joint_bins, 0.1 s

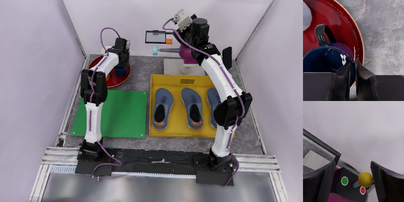R joints 22 114 120 -18 10 -38, 562 -119 374, 96 22 -20, 30 -73 62, 69. L joints -8 131 112 -33 -4 -5, 563 233 91, 62 -2 -78, -3 -100 0, 7. Camera -165 19 903, 50 2 -86, 7 -100 2

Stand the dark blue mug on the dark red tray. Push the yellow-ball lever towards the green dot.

128 128 128 128 128 127 217 128 128 128 128 128 128 0
